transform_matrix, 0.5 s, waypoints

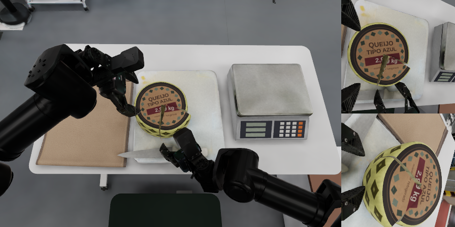R 388 -16 57, 59 40 -70, 56 -83 0, 61. L 483 85 206, 7 -46 -88, -99 -15 0, 95. Camera 170 -9 866, 37 0 -93, 2 -100 1
right matrix: 0.581 0.558 0.592 0.388 0.391 -0.830 0.397 -0.016 0.713 0.001 -0.701 0.057; gripper: 0.061
left matrix: 0.129 -0.989 0.071 0.483 -0.874 -0.147 -0.463 0.085 0.468 -0.002 -0.884 0.206; gripper: 0.095

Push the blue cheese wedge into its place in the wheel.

right matrix: 0.604 0.510 0.612 0.382 0.366 -0.860 0.356 -0.042 0.708 0.009 -0.706 0.062; gripper: 0.039
left matrix: 0.128 -0.989 0.070 0.483 -0.874 -0.146 -0.463 0.085 0.468 -0.002 -0.884 0.206
